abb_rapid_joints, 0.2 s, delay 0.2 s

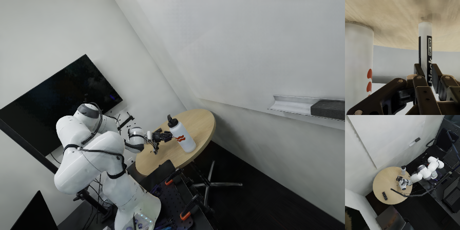R joints 102 60 -29 -101 -49 126 143, 339 496 76, 85 -31 -42, 34 94 -2, 16. Camera 246 -612 647, 13 92 -36, 78 -32 -53
MoveAbsJ [102.5,59.9,-28.7,-101.4,-48.9,126.2,142.7], vmax, fine, tool0;
g_MoveTo 15.9;

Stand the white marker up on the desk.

MoveAbsJ [101.9,61.4,-28.4,-99.9,-48.5,126.4,142.7], vmax, fine, tool0;
g_MoveTo 0.0;
